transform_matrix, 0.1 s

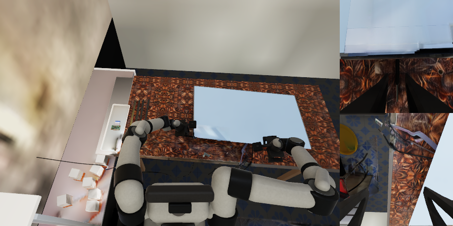R 286 -489 162, 0 0 -100, 100 1 0, 89. L 455 -80 44, -5 -57 -82, -100 9 0, 26. Camera -94 23 1205, 52 1 -86, 1 -100 -1
right matrix: -0.015 1.000 0.002 0.286 1.000 0.015 -0.003 -0.489 -0.003 0.002 -1.000 0.162; gripper: 0.089
left matrix: -0.070 -0.996 -0.049 0.455 -0.815 0.086 -0.573 -0.080 0.575 0.000 -0.818 0.044; gripper: 0.026

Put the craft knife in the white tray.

right matrix: -0.015 1.000 0.001 0.286 1.000 0.015 -0.004 -0.489 -0.004 0.001 -1.000 0.162
left matrix: -0.067 -0.996 -0.054 0.452 -0.815 0.086 -0.573 -0.083 0.576 0.006 -0.818 0.029; gripper: 0.027
